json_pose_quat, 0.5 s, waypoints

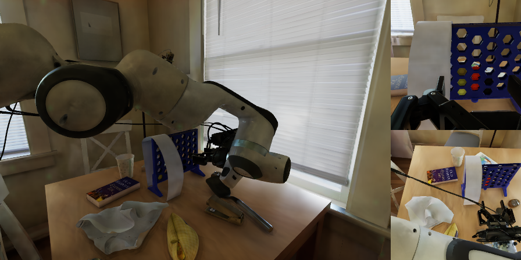R 703 -10 199, 2 99 -10, 100 -2 -1, 80. Camera 181 -517 461, 69 69 -23, 70 -71 -1
{"arm": {"position": [0.703, -0.010, 0.199], "rotation": [0.472, -0.533, -0.517, -0.476], "gripper": 0.080}}

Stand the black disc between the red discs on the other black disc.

{"arm": {"position": [0.699, -0.011, 0.201], "rotation": [0.470, -0.532, -0.517, -0.478], "gripper": 0.079}}
